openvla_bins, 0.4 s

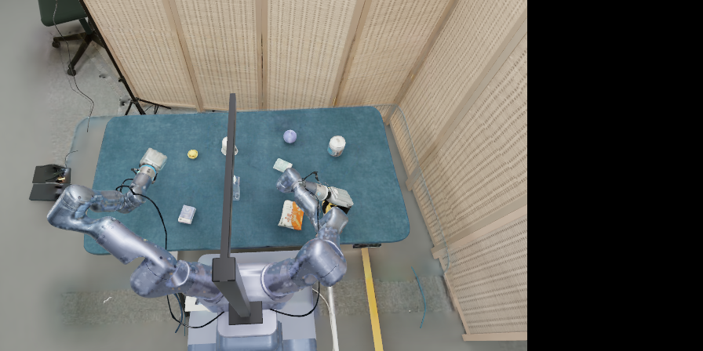R 289 137 1324, -14 36 92, 96 -19 22, 84, tips -40 82 126, -48 151 130, -50 72 89, -62 74 75, -78 69 66. L -425 -14 1282, -34 39 86, 28 -83 48, 80, tips -18 74 134, -8 140 154, 16 64 116, 31 67 102, 47 63 92. Camera 1322, 0 -46 -89

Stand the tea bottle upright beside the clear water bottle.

126 132 129 130 139 162 230 128 127 128 128 128 128 128 128 128 128 128 128 128 128 128 128 128 128 128 128 128 208 128 128 128 128 128 128 128 128 128 128 128 128 128 128 128
